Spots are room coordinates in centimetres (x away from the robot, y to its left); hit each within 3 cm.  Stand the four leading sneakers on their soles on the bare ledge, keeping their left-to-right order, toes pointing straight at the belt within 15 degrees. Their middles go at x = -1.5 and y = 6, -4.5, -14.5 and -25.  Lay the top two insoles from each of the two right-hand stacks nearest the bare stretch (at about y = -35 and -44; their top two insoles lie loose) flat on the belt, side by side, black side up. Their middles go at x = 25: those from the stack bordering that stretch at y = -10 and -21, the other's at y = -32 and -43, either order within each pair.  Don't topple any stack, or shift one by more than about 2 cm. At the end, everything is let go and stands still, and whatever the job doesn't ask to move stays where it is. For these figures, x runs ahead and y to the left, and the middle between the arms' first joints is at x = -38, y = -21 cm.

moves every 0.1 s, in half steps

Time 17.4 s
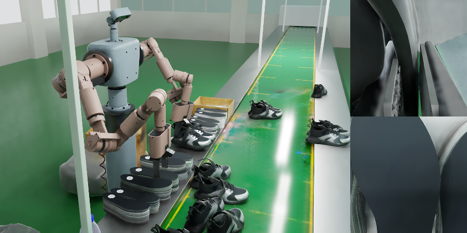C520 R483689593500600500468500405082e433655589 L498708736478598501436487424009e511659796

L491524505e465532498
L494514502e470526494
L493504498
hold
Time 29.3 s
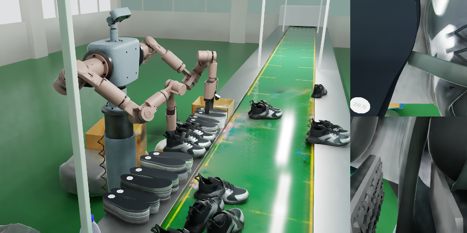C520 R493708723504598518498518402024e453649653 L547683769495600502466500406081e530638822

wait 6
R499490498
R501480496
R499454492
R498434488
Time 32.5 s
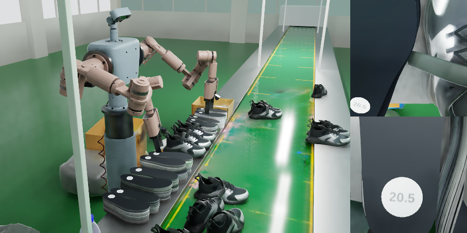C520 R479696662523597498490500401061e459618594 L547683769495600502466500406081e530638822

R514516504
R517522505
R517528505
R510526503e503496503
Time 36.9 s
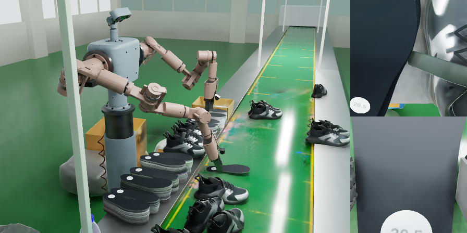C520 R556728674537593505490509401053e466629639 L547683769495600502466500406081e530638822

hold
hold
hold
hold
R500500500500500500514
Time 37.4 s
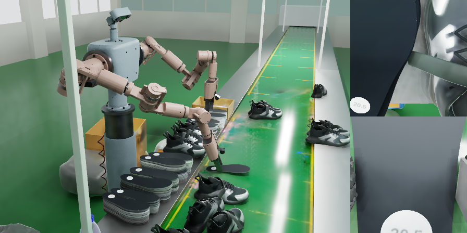C520 R556728674537593505490509401057e466629639 L547683769495600502466500406081e530638822

R500500500500500500509
hold
hold
hold
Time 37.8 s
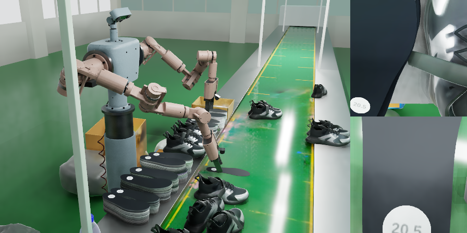C520 R556728674537593505490509401063e466629639 L547683769495600502466500406081e530638822

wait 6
R497490499
R497478497
R490454491
R487434488
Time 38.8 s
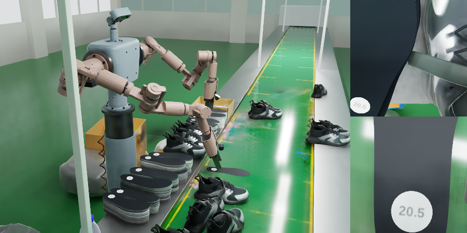C520 R554722675537593505490510401063e466628632 L547683769495600502466500406081e530638822

R470420470496500501500
R453410457
R445410452496498499500e487484403
R438416439494498500500e482484409
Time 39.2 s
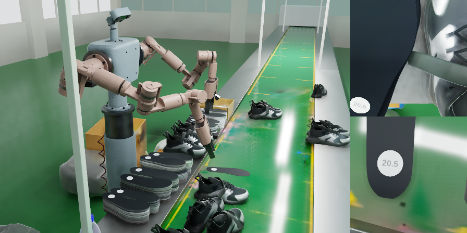C520 R543704667535593503490507401063e465623614 L547683769495600502466500406081e530638822

R427424450494500500500
R417432451494500502500
R404448468494498502500
R397462484
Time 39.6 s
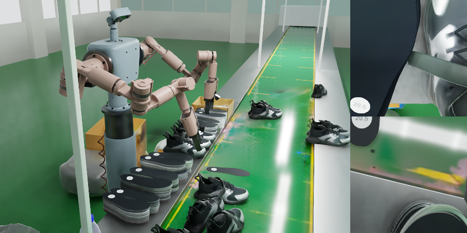C520 R525691660534594500489504401063e462619600 L547683769495600502466500406081e530638822

R389480497
R384494507496500501500e484518480
R383500512e489524493
R383502516
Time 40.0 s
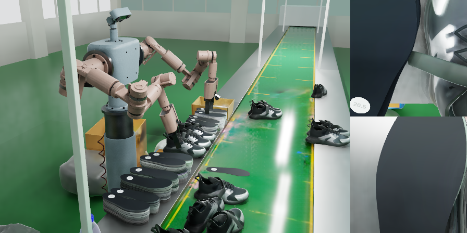C520 R500689662534594498488502401063e459618596 L547683769495600502466500406081e530638822

R396504512496498501500
R404506511
R429520508
R452524491493494498500
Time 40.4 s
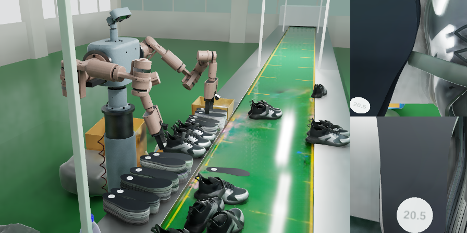C520 R482693664532595498487502401063e464597599 L547683769495600502466500406081e530638822

R473524490495496498500e521352575
R490516497497494497500
R494512496
hold
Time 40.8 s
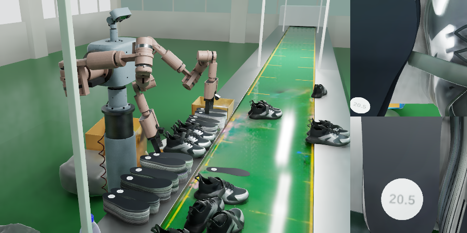C520 R478696663533594496489500401063e467580609 L547683769495600502466500406081e530638822

hold
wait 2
R509508501
R516518503
R518526504
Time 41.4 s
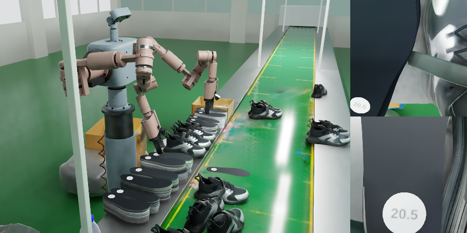C520 R481698663533594496489500401063e467581609 L547683769495600502466500406081e530638822

R517530505
R510526503
R503522501
R498512501
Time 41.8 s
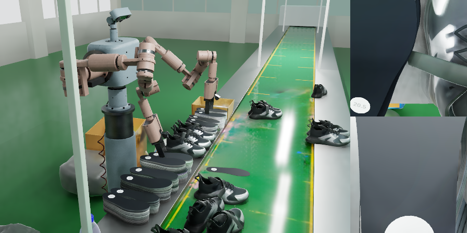C520 R483703663533594496489500401063e468585610 L547683769495600502466500406081e530638822

R498504501
hold
hold
R500502500
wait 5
R500502500
R500504500
hold
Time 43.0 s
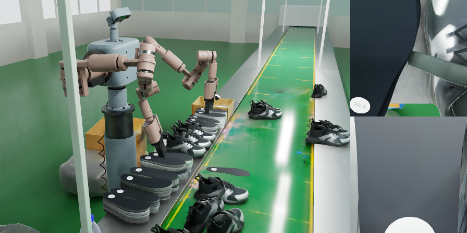C520 R483704663533594496489500401063e468586610 L547683769495600502466500406081e530638822

hold
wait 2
R500500500500500500495
R500500500500500500495
R500500500500500500493
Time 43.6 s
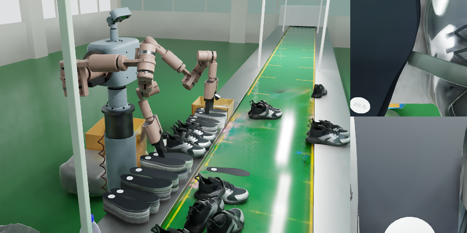C520 R483704663533594496489500401058e468586610 L547683769495600502466500406081e530638822

R500500500500500500493
R500500500500500500493
R500500500500500500493
R500500500500500500495
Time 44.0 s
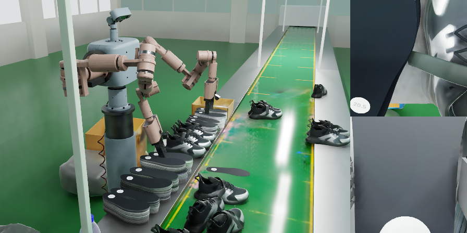C520 R483704663533594496489500401054e468586610 L547683769495600502466500406081e530638822

R500500500500500500495
R500500500500500500506
hold
hold
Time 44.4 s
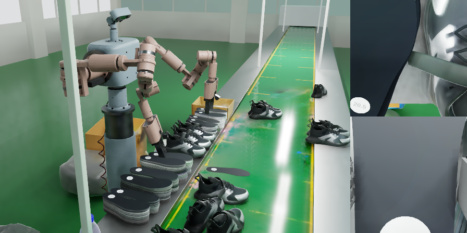C520 R483704663533594496489500401054e468586610 L547683769495600502466500406081e530638822

hold
R502488499
R502476499
R518464498
R535456496
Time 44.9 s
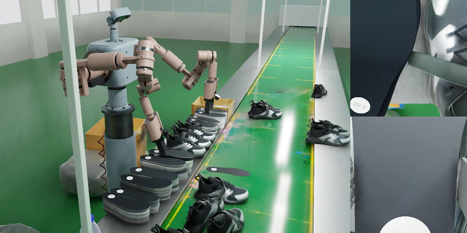C520 R485699664533594496490500400054e467583609 L547683769495600502466500406081e530638822

R568470495503500497500
R595486494504500494500
R614494493504500494500
R620494498504500494500e498538477
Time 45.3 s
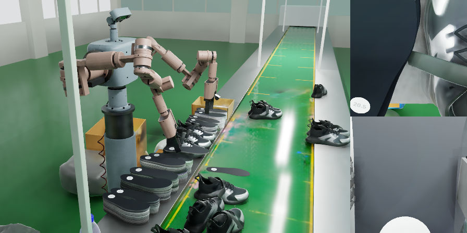C520 R506696663537593499493502400054e466582605 L547683769495600502466500406081e530638822

R623496507507502491500e501550485
R619500517510500492500
R617500530511498490500
R615498537511498488500
